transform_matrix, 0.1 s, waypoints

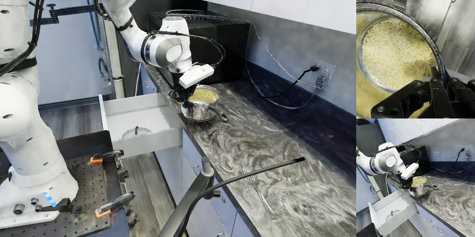R 516 195 121, 17 6 -98, -95 -24 -18, 8. Camera 180 -556 582, 32 78 -54, 93 -38 0
matrix: 0.249 -0.954 0.165 0.516 -0.968 -0.241 0.064 0.195 -0.021 -0.176 -0.984 0.121; gripper: 0.008

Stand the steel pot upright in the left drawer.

matrix: 0.227 -0.956 0.187 0.468 -0.974 -0.223 0.045 0.236 -0.001 -0.192 -0.981 0.121; gripper: 0.000
